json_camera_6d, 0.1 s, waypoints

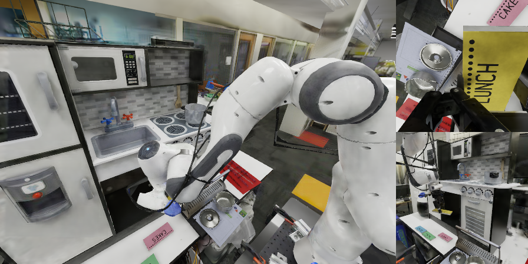R -105 296 693, 10 71 69, -95 -13 28, 64. Camera 907, 6 -87 -48
{"arm": {"position": [-0.105, 0.296, 0.693], "rotation": [-0.295, 0.686, -0.665, -0.950, -0.135, 0.282], "gripper": 0.064}}

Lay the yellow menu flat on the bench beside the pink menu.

{"arm": {"position": [-0.124, 0.351, 0.727], "rotation": [-0.430, 0.685, -0.588, -0.890, -0.214, 0.402], "gripper": 0.025}}
